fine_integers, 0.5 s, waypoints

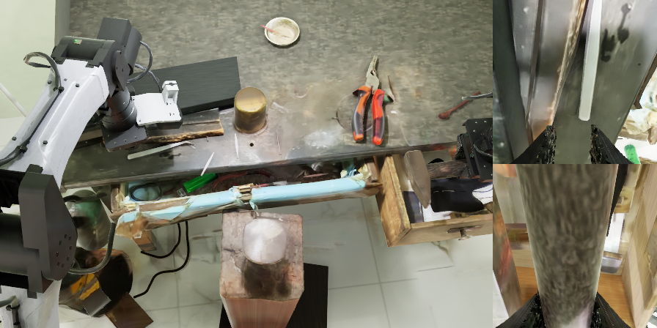R 336 -371 32, 8 12 -99, -100 -1 -9, 29. L 450 197 49, 4 2 -100, -98 -19 -5, 26. Camera 25 30 836, 41 -3 -91, -11 -99 -1
33633,-37060,3242,-21320,21009,406,2919,44990,19736,4857,-23930,19683,-350,2563

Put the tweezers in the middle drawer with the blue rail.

33634,-36927,3133,-21281,20965,541,0,44241,19677,4394,-24192,20014,30,2494
